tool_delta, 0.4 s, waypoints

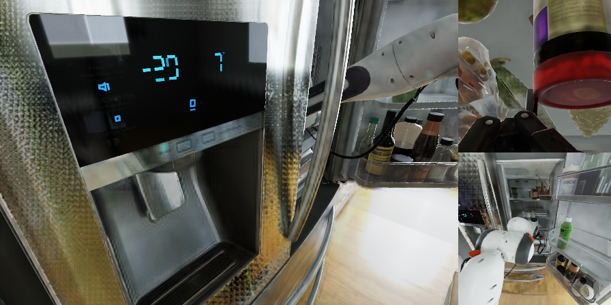R 87 395 820, -34 90 29, -67 -1 -75, 63. Camera 498, -1 43 90, 100 3 0

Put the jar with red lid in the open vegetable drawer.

R495497506502498501460
